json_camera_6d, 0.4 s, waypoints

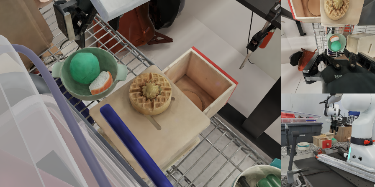R -79 -109 535, -13 50 86, -76 51 -41, 71. Camera 569, -1 -45 -89
{"arm": {"position": [-0.079, -0.109, 0.535], "rotation": [0.643, 0.699, -0.313, -0.755, 0.512, -0.409], "gripper": 0.071}}

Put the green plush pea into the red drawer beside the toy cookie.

{"arm": {"position": [-0.103, -0.092, 0.553], "rotation": [0.507, 0.781, -0.366, -0.853, 0.393, -0.343], "gripper": 0.071}}
